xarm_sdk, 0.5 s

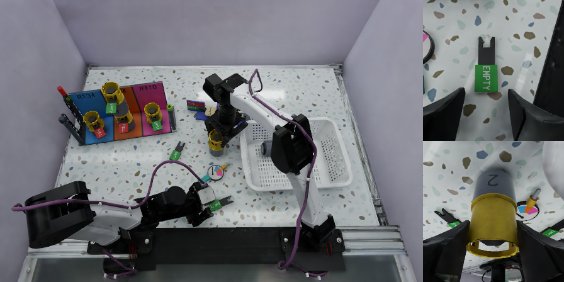R 336 -11 89, 0 1 -100, -72 -69 -1, 56. L 110 26 32, 31 -82 -48, -93 -36 1, 57. Camera -165 19 967, 49 -1 -87, -1 -100 0
right.set_servo_cartesian([336.4, -10.9, 89.3, -179.7, 0.5, -46.1])
right.set_gripper_position(557)
left.set_servo_cartesian([110.4, 26.0, 32.4, 179.1, -61.1, -68.2])
left.set_gripper_position(567)

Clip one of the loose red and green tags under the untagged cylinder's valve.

right.set_servo_cartesian([336.3, -10.9, 89.3, -179.7, 0.4, -46.1])
right.set_gripper_position(417)
left.set_servo_cartesian([117.1, 14.7, 26.8, 179.4, -64.1, -68.6])
left.set_gripper_position(577)
